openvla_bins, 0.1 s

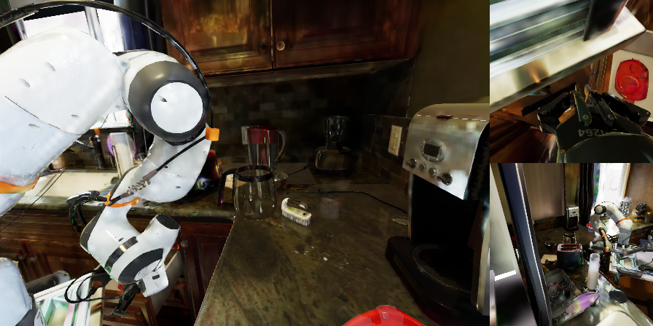R -379 448 606, -50 84 19, -8 -27 96, 19. Camera 733, -6 -96 -27

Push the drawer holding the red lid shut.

128 129 128 128 128 128 53
